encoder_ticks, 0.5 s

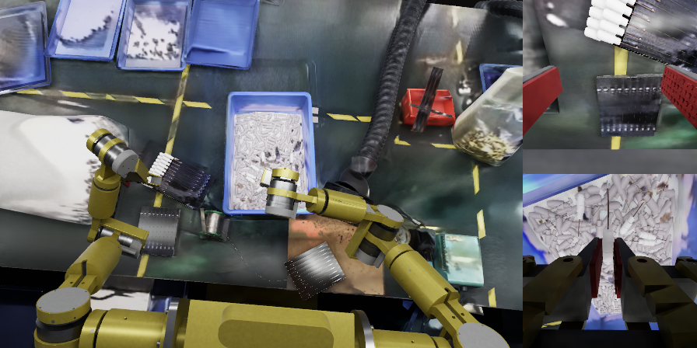R joints -39 113 -163 80 32 -107 97, 441 2 145, 23 5 -97, 21 97 10, 10. L joints -122 -84 109 -116 -25 143 -33, 413 421 131, 1 0 -100, -2 -100 0, 83. Camera 79 30 1268, 34 1 -94, 8 -100 2
1610,3333,195,2962,2417,827,3153,10,655,1088,3291,724,1761,3674,1670,83

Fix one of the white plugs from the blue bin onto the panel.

1507,3274,165,3211,2412,777,2762,7,655,1088,3291,724,1761,3674,1670,83
